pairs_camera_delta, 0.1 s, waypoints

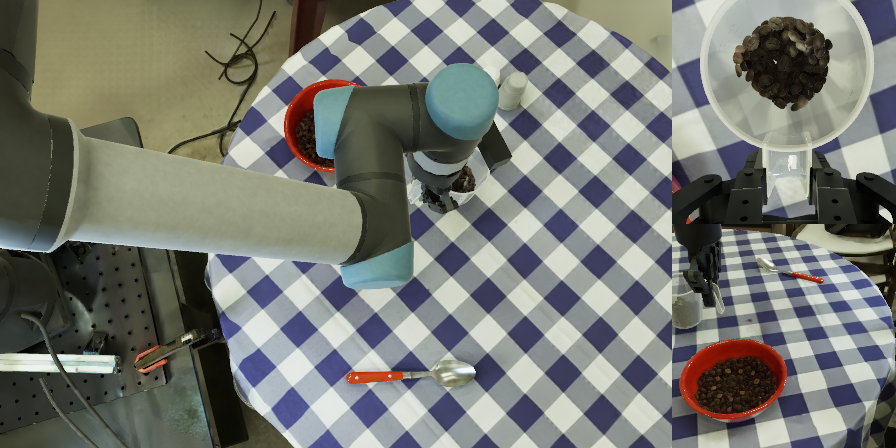R 132 -57 885, 0 26 97, 38 90 -24, 21. Camera 935, 0 -25 -97

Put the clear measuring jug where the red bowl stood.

position x=+3 y=-2 z=-6 rotation rx=+0.0 ry=+0.2 rz=+0.0 grip=-20
